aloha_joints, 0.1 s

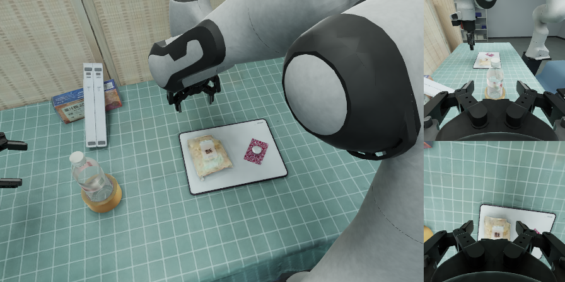R joints 12 13 2 -123 -1 137 -34, 549 -112 152, 0 0 -100, 7 -100 0, 85. L joints 43 12 -9 -126 -45 87 102, 419 309 228, -6 -91 -42, -100 6 1, 85. Camera -8 4 803, 54 -16 -83, -28 -96 1
[0.744, 0.208, -0.156, -2.202, -0.789, 1.523, 1.776, 1.00, 0.208, 0.235, 0.041, -2.150, -0.020, 2.385, -0.592, 1.00]

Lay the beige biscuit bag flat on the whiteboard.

done
